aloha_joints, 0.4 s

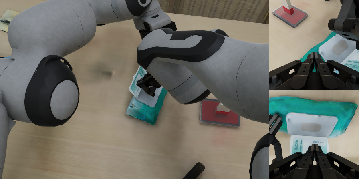R joints -11 26 32 -127 45 156 28, 533 9 88, 6 54 -84, -99 12 1, 1. L joints -3 64 -22 -60 -12 96 84, 608 -49 55, -52 -39 -76, -61 79 1, 1. Camera 115 -35 893, 44 7 -90, 16 -99 0
[-0.046, 1.124, -0.387, -1.040, -0.210, 1.681, 1.466, 0.02, -0.195, 0.456, 0.561, -2.215, 0.788, 2.729, 0.492, 0.02]

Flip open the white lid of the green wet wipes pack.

[-0.054, 1.184, -0.375, -0.995, -0.192, 1.698, 1.499, 0.00, -0.232, 0.499, 0.615, -2.196, 0.856, 2.750, 0.410, 0.01]
